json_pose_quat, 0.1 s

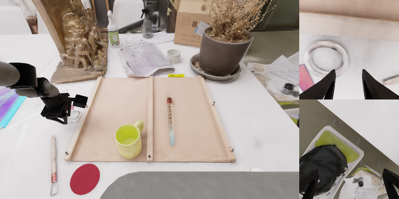R 378 -519 309, 0 0 -100, 77 64 0, 89. L 418 402 31, -1 1 -100, -100 -9 1, 37. Base. Camera 65 60 503, 69 1 -72, 1 -100 -1
{"right": {"position": [0.378, -0.519, 0.309], "rotation": [0.001, 0.422, 0.907, -0.001], "gripper": 0.089}, "left": {"position": [0.418, 0.402, 0.031], "rotation": [0.001, 0.740, -0.673, -0.006], "gripper": 0.037}, "base": [0.000, 0.000, 0.000]}

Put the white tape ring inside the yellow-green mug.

{"right": {"rotation": [0.002, 0.422, 0.907, 0.000]}, "left": {"position": [0.417, 0.401, 0.023], "rotation": [0.003, 0.740, -0.673, -0.008], "gripper": 0.038}}
